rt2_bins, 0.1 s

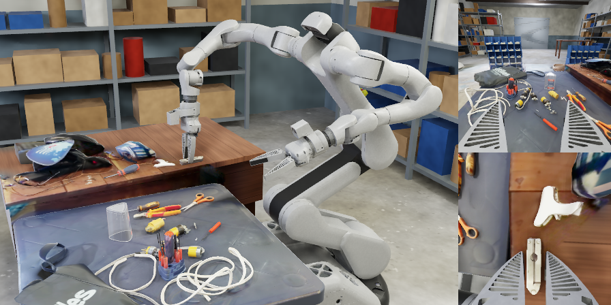R 441 -290 95, 8 9 -99, 15 -99 -8, 41. L 349 247 232, 94 -3 -33, -3 -100 1, 119. Camera 989 1682 864, -33 -88 -34, -94 35 0

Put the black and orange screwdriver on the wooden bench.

0 129 128 130 128 128 128 165 128 128 128 128 128 128 2
